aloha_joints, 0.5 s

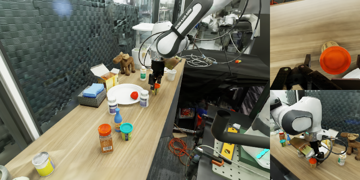R joints -23 14 10 -133 -5 147 -6, 512 -108 47, 1 0 -100, 4 100 0, 78. Camera 246 588 470, 43 -74 -52, -86 -50 0
[-0.395, 0.238, 0.179, -2.328, -0.086, 2.568, -0.110, 0.96]

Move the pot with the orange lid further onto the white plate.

[-0.390, 0.238, 0.177, -2.326, -0.082, 2.560, -0.109, 0.14]
